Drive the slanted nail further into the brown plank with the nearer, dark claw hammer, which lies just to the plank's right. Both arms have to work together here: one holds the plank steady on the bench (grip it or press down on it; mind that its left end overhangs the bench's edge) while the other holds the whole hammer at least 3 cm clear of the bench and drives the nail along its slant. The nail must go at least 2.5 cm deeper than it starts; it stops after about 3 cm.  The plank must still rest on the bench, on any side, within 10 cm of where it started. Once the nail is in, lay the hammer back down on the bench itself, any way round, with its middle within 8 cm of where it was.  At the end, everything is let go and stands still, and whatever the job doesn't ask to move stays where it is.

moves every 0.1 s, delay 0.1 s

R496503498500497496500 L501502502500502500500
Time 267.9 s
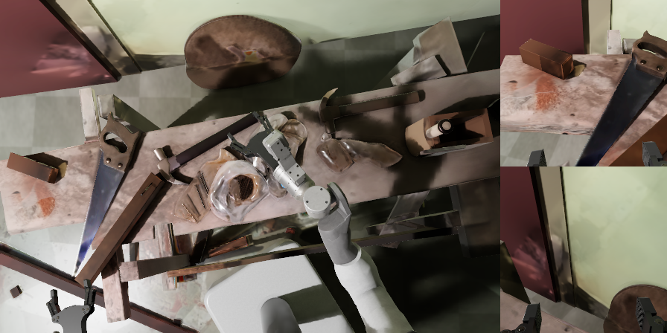C583 R497750309438526574576500565072e576776205 L394756215474529592596497528073e454772098

R492506497501493493500 L502503504499505500500
R487508496502489489495 L503506506498508501500
R485510495502488487495 L503506507498509501500
R484509495502487486494 L504509508498510501500
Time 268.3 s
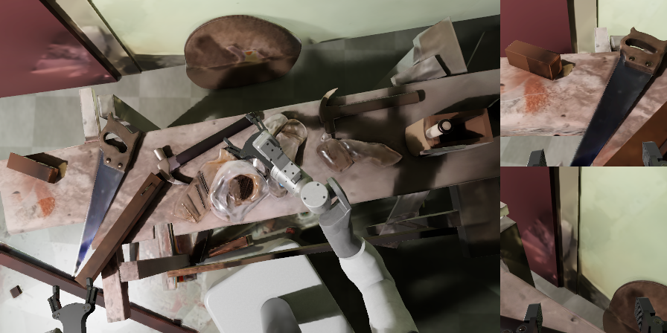C583 R493753308433533566568492573069e581773211 L395758217481530593598498520073e451770097

R484510495502487486500 L504508509498511501500
R485510496502487486495 L504509509497512501500
R485511495502487486500 L503508509498512501500
R485510496502487485495 L503509509498511501500
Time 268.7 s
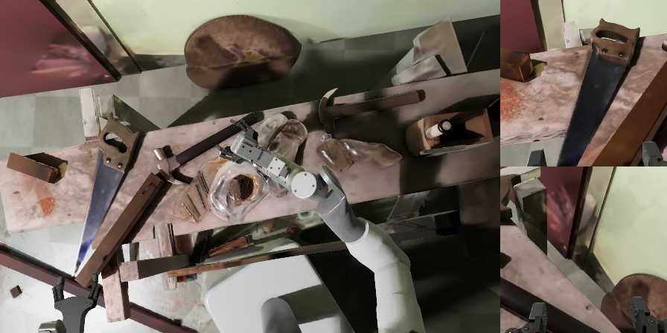C583 R486757305428545553549479584063e587765224 L397761221497533594600500503073e443765097

R485510496502487485500 L503509509497511501500
R485508497503487486495 L504509509497511501500
R485509496502487486500 L503508509498511501500
R485509496502487486495 L504509509498512501500
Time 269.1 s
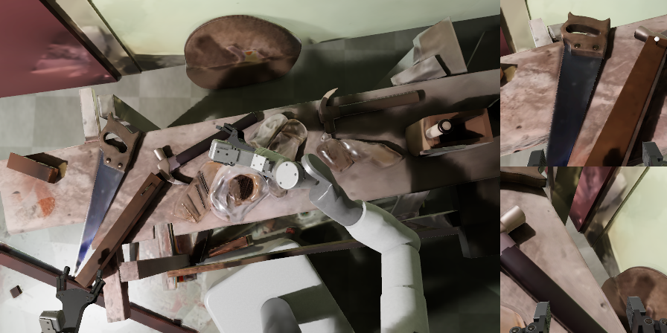C583 R479762302430559540526470592058e588754237 L399764224512536593599501487073e434761099

R485508497503487486500 L503509509498512501500
R484509497503487486495 L503509509498511501500
R484510497502487486500 L503508509497511501500
R483512496502487487495 L503508509497511501500
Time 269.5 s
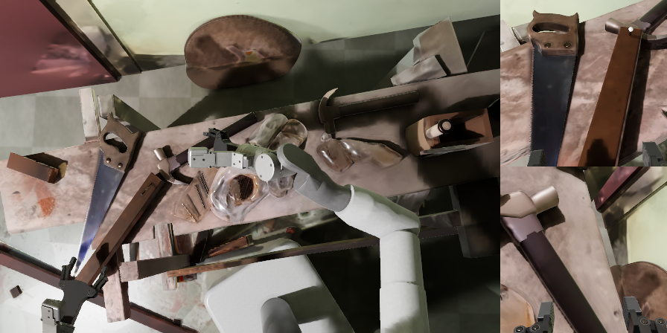C583 R473767299437572528502465594052e583743246 L401768228527539588595501470073e427756103

R483512496502487487500 L502507509498511501500
R483515495502487486500 L503508509498511501500
R483514496502488487500 L502507509498510501500
R489508498502492492500 L501503506499506501500e487486509
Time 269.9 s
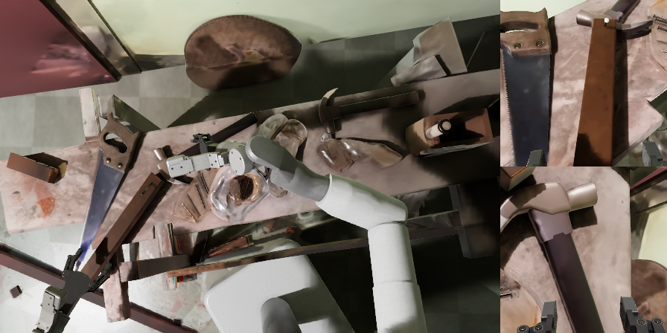C583 R466773296447583518477466591048e573733251 L403772231541542581589501455073e422753111

R492507499501494494495 L501502505500505500500e488486505
R493510498501494493495e484483504 L500505502498505501500
R491509497501494493500e483483503 L501504503499504501500
R494506501502495494500 L501502504500504501500
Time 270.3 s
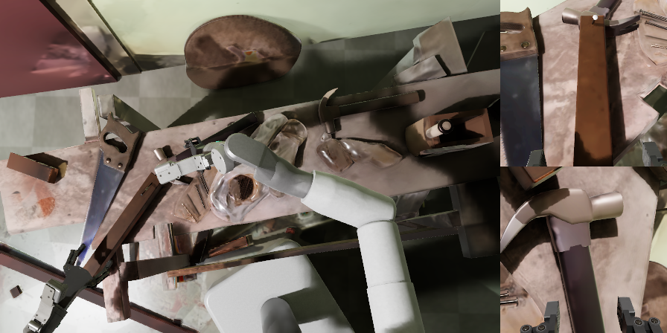C583 R462777295454588513464468588044e565728253 L404773232546543577585501448073e418749114

R496504500501497496500 L501502503e493491503
R496504499501497497500 L501501503500502500500e492488501
R496505499501496497500 L499503500498502501500
R495506499500496496500e489488501 L500503501499502500500
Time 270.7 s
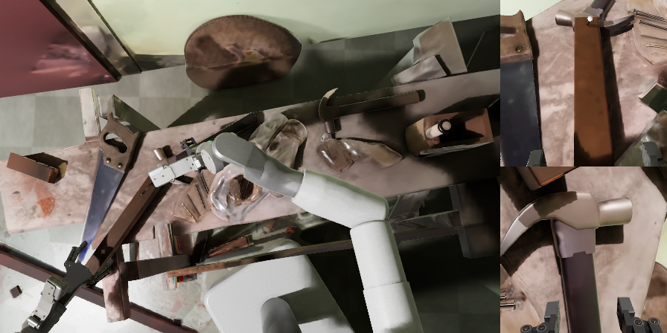C583 R460779294458590512458469585044e560725253 L404774234549544575583501445073e416746116

R495505499500497496500e488486501 L500502502500503500500
R498501502502498497500 L501502502
Le495492499
Le496492497
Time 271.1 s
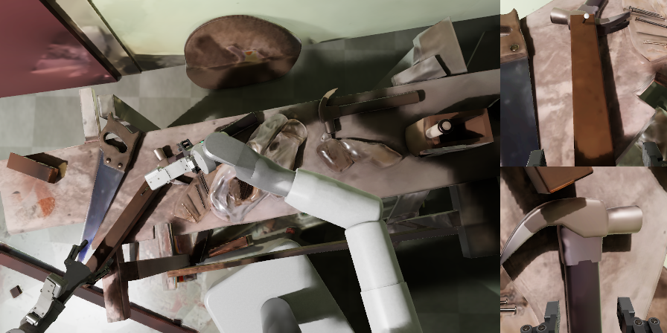C583 R458781294462592511453471583044e557721253 L405774234552543574582501442073e415746118

L499502499
hold
hold
hold
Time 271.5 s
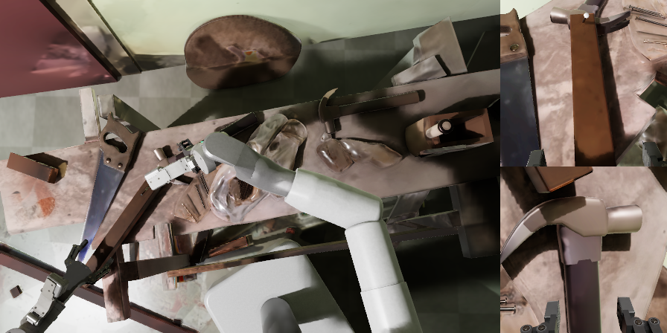C583 R458781294462592511453471583044e557721253 L405775234552544573582501442073e415744118

hold
hold
hold
hold
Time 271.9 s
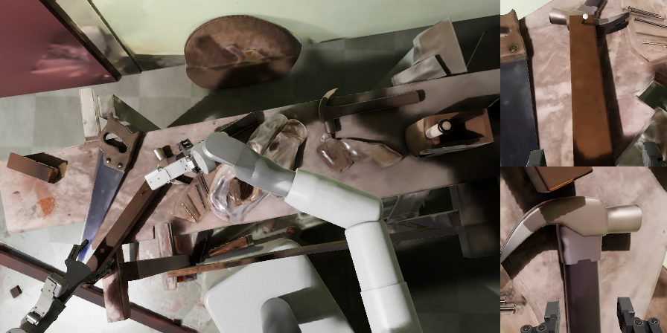C583 R458781294462592511453470583044e556721253 L405775234552544573582501442073e414744118

R499503500
R498506500
R499507499
R500509499
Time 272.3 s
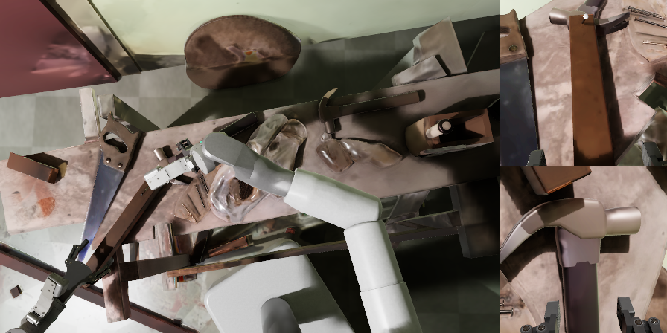C583 R458781294462592511453470583044e556721253 L405775234552544573582501442073e414744118

R499509499
R499508499e499497500
R499508499e499496500
R500507502
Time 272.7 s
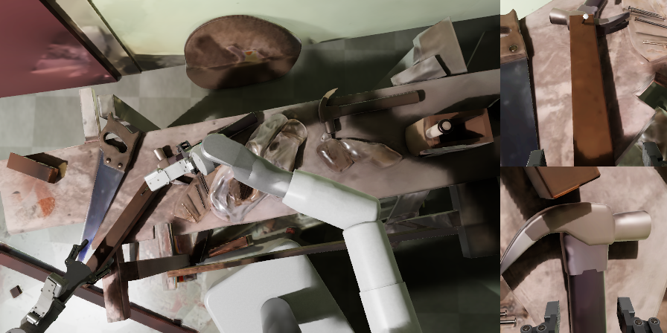C583 R457785294462592511453471583044e555722253 L405775234552544573582501442073e414744118

R499506501
R498507499
R498508499499499500500
R498508499
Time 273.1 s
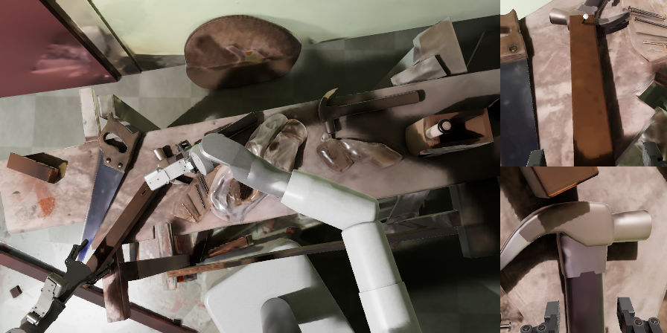C583 R456786294462592512453470583044e554722253 L405775234552544573582501442073e414744118

R498508499
R498508499
R499507499
R499507499
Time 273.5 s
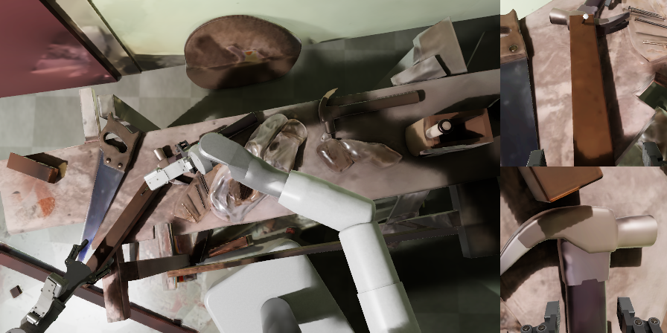C583 R456789295462592511452470583044e553723252 L405775234552544573582501442073e414744118

R498507499
R498507499
R498507500
R498507500
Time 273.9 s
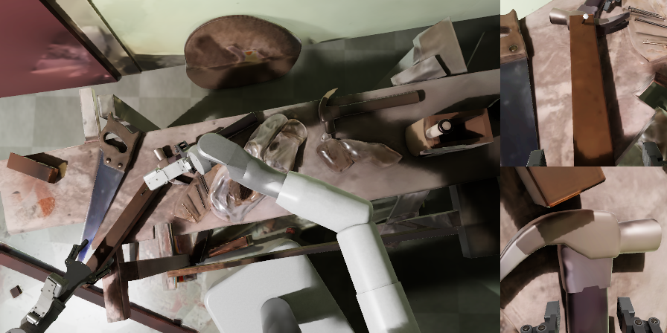C583 R455791295462592511452470583044e552723251 L405775234552544573582501442073e414744118

R499507499e497498500
R499507499e498498500
R500500500
R500500500
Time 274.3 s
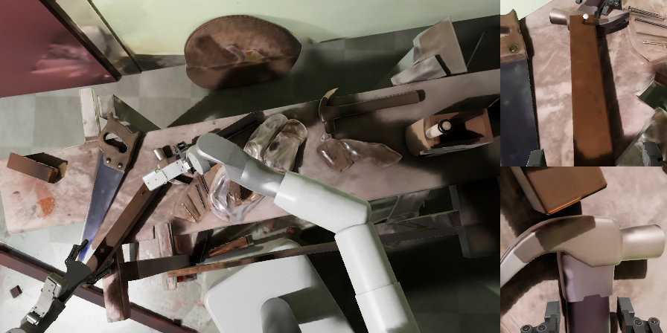C583 R454792295461592511452470583044e551723251 L405775234552544573582501442073e414744118

hold
hold
R500501499500500500460
R500502499500500500460
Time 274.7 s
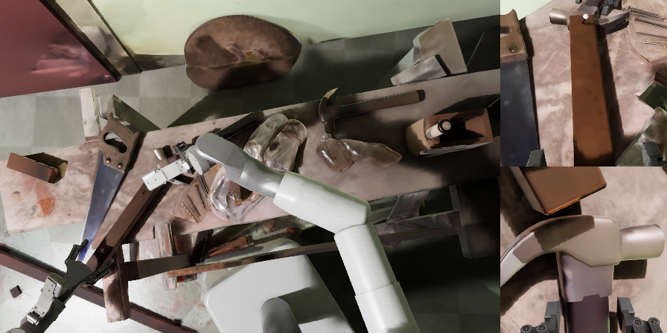C583 R454792295462592511452470583038e550723251 L405775234552544573582501442073e414744118

R500502500500500501468
R500502500500500501468
R501497499500500500468
R501492499
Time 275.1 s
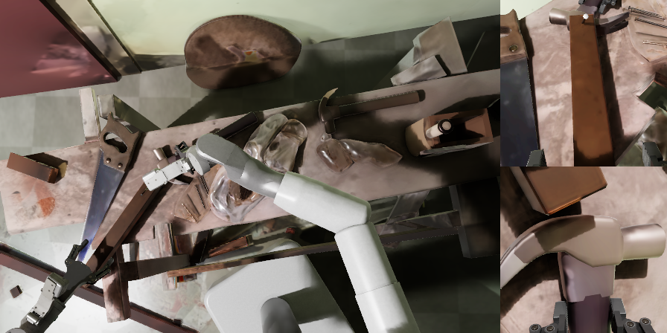C583 R454792295462592511452470583032e551722251 L405775234552544573582501442073e414744118

R501477499
R500464500
R498471502
R497486502
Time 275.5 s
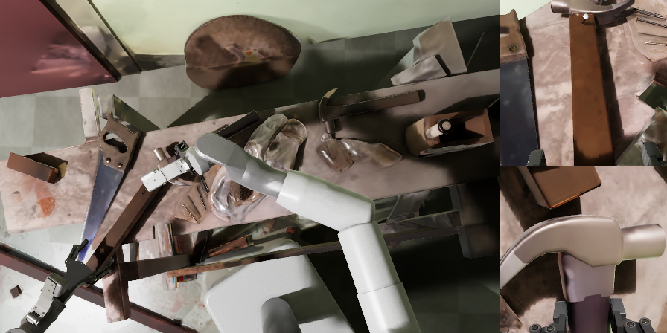C583 R455785294463592511452471583032e552720252 L405775234552544573582501442073e414744118

R499495501
R499496501
R498496500
R498496500
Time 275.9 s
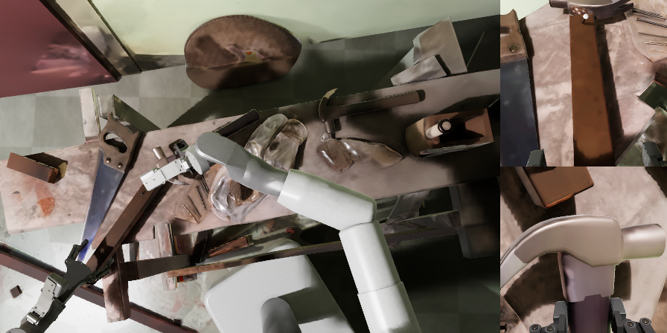C583 R455784294463592511452471583032e552719253 L405775234552544573582501442073e414744118

R498496500
R499497501
R499498501
hold
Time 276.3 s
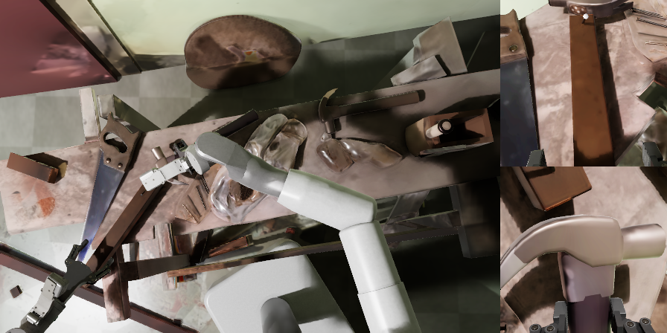C583 R455783294462592511452471583032e553718253 L405775234552544573582501442073e414744118

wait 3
R503487500 L501505502495500503500
R505473499 L503510504491500506500
R503466492496504501490 L505511506490500507493
R500467484491508501490 L506513506490501507493
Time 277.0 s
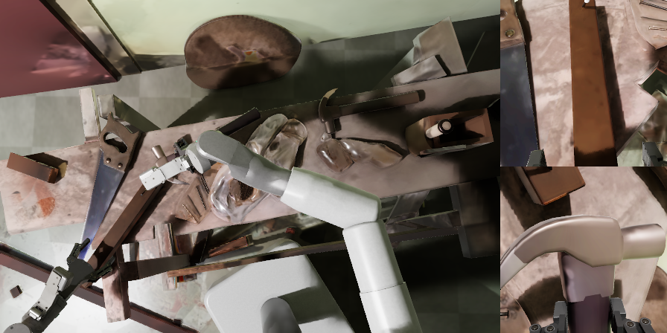C583 R456777293462592510454472584032e554716253 L405778235548553570582500443072e413743119

R499479487494506500490 L505508505494501504495e494490506
R496487486493507500490 L505507505497501502493e495491503
R495490478489511500490e497490500 L502513502497500503494
R492488473487512501490e496489500 L503515503498500501491
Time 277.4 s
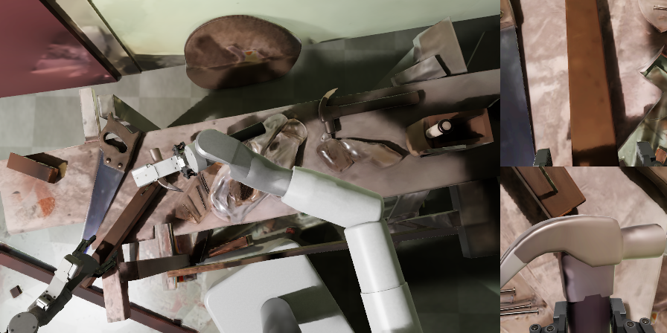C583 R455769287462592503465483592032e554713254 L406782237545561565582501442063e412740122

R495488477489511499490 L505515504499500500494
R494490476488512499490 L503510502500500500486
R491489474487512500490 L502504500500501499489
R489491474487512501490 L501501500500500499460
